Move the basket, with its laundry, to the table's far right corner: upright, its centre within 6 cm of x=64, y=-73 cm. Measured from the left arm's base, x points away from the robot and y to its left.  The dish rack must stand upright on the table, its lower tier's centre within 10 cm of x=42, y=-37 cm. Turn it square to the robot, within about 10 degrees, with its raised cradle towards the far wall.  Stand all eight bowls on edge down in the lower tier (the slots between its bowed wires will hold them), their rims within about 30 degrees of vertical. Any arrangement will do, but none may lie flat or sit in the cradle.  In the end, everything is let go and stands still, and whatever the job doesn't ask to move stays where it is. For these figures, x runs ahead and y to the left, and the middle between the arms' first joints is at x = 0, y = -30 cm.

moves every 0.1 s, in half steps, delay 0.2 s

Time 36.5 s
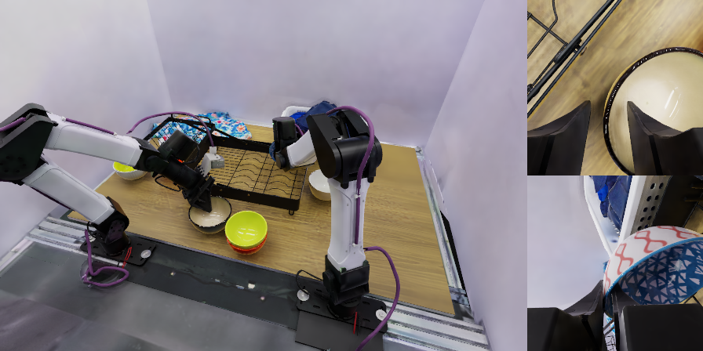C540 R515630456528528592508595468008 L455657398565575512542478412039

R501448501519502503493
R502460504516502503493
R502474504511502502493
R500490503507502501493
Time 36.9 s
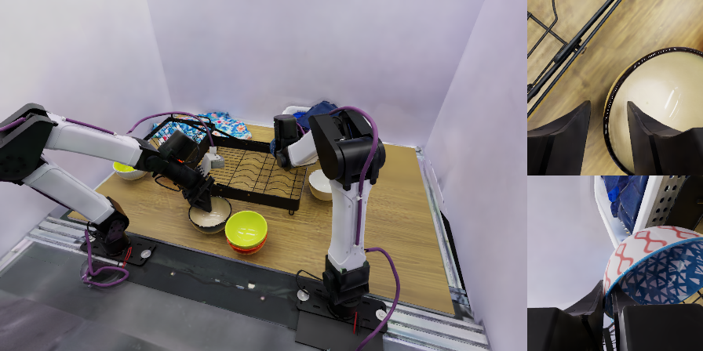C540 R516625456528524593508596473008 L455657398565575512542478412039

hold
R497506500
R497510500
R497510500
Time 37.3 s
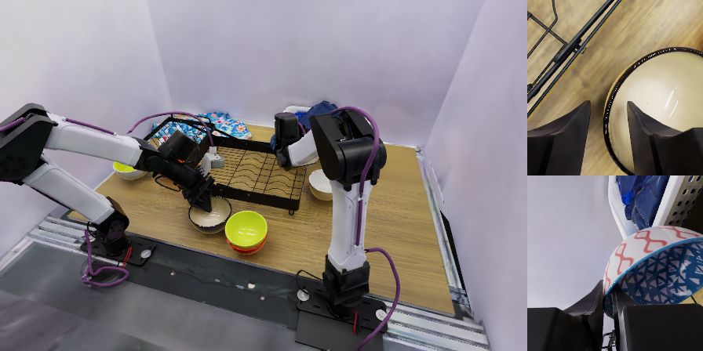C540 R516622456530519594507597478008 L455657398565575512542478412039

R497510500
R497510500
R499510501
R500510500
R500510500
R497510500
R497510500
R500510500
R500510500
R500510500
R497508500
R500508500
R500508500
R500506500
R497504500
